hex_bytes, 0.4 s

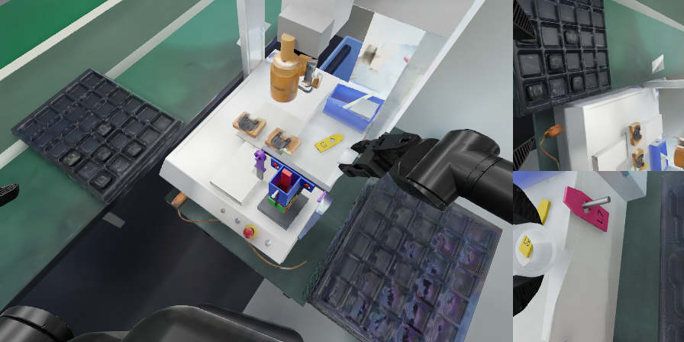R 260 654 357, -25 86 45, -58 24 -78, 51. L -512 507 247, 56 58 59, 73 -1 -69, 94. Camera 711, 0 90 44, 100 0 0

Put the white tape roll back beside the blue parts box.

C0E6156E07FB7E28BE8F8800800800800800800000
